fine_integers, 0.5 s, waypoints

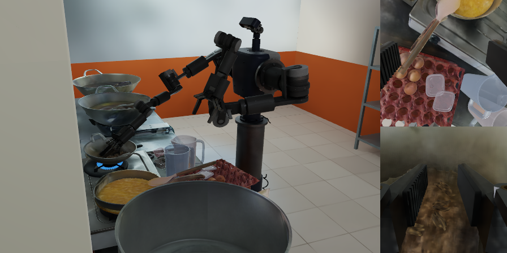R 839 -61 178, 81 26 -53, 31 -95 1, 29. L 467 380 476, 45 0 -89, 50 -83 25, 75. Camera 990 1675 950, -32 -88 -34, -94 34 0
83889,-6146,17800,-25896,-4199,-14403,2937,46657,38041,47593,28049,8521,6627,7480

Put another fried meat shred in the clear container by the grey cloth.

84119,-6189,16771,-25882,-4150,-14399,2593,46648,38032,47591,28050,8519,6623,7480
